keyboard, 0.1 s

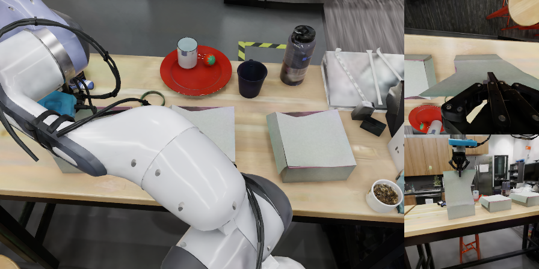R -307 640 498, -4 100 4, -100 -4 1, 0. Camera 941, 0 81 58, 100 0 0

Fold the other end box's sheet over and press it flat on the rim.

> f3 w13 i1 j1
